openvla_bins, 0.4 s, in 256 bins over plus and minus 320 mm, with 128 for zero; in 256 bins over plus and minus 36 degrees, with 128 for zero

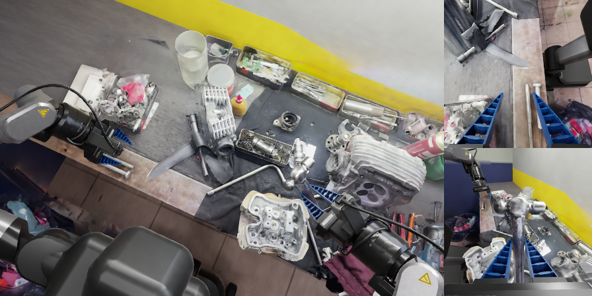R 205 107 768, -58 -50 64, 72 -68 13, 26. L -297 13 964, 52 39 76, -43 89 -16, 61. Camera 1004, 0 -28 -96

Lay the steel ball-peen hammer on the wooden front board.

109 109 113 167 92 118 0 128 128 128 128 128 128 156
